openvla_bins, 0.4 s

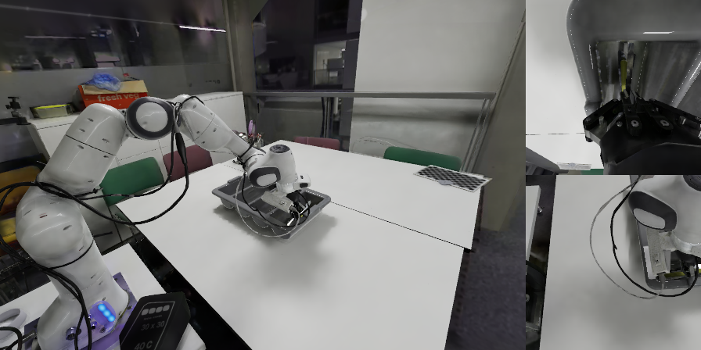R 140 177 970, 24 79 56, -70 -25 67, 9. Camera 650, -7 -90 -42

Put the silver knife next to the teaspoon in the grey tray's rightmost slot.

128 129 128 128 128 128 0
